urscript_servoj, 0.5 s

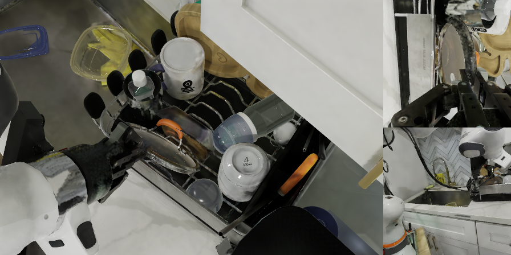R joints 40 -1 -56 -120 58 128 -11, 633 -44 196, 49 54 -68, 43 53 73, 13. Camera 692 -313 780, 3 46 -89, 100 -7 0
servoj([0.6905, -0.0190, -0.9696, -2.0885, 1.0183, 2.2344, -0.1955])
rq_move(217)

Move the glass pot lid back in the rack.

servoj([0.6898, -0.0014, -0.9685, -2.0792, 1.0234, 2.2325, -0.1860])
rq_move(255)
